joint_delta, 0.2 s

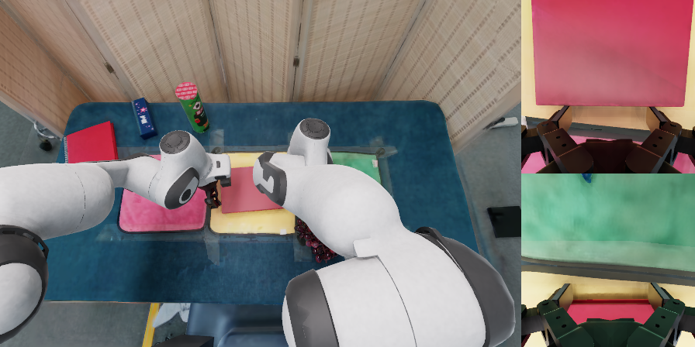R joints 21 33 -8 -116 19 147 35, 579 -107 15, -3 10 -99, -99 -14 1, 85. L joints 24 32 -32 -126 22 153 13, 545 137 19, 1 -11 -99, -99 -15 0, 85. Camera 231 -57 881, 40 6 -91, 5 -100 -4

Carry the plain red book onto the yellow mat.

R500504510501509505498500 L492509501503502512495500
